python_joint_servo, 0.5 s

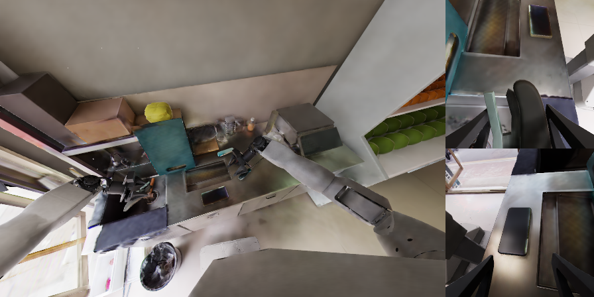R joints -30 -39 48 89 -19 -12 78, 485 -49 156, -34 78 -52, 94 30 -16, 64. L joints 14 77 -41 -90 39 -4 65, 449 408 147, 3 -75 -66, -98 -16 13, 60. Torso joints -214. Base. Head -8 52. Camera 167 52 778, 60 -9 -79, -15 -99 0
right.servo_j([-0.528, -0.682, 0.838, 1.554, -0.324, -0.217, 1.362])
right.gripper.move(0.064)
left.servo_j([0.240, 1.352, -0.720, -1.565, 0.676, -0.062, 1.127])
left.gripper.move(0.060)
torso.move(-0.214)
base.move(0.000, 0.000, 0.000)
head.move(-0.143, 0.906)

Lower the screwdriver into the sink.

right.servo_j([-0.661, -0.729, 1.004, 1.570, 0.040, -0.113, 1.388])
right.gripper.move(0.065)
left.servo_j([0.293, 1.261, -0.786, -1.398, 0.253, -0.137, 1.073])
left.gripper.move(0.020)
